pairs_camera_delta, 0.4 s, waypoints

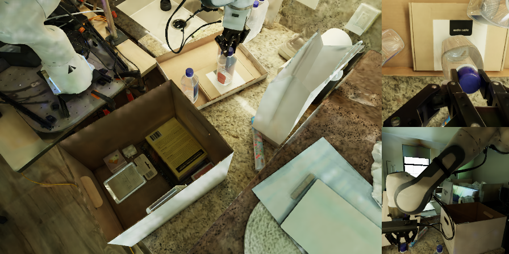R 145 -284 917, 0 45 89, 87 -44 23, 30. Camera 883, -1 -46 -89

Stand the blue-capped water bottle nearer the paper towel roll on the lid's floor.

position x=-11 y=-12 z=-18 rotation rx=-0.1 ry=+0.0 rz=+0.0 grip=-15
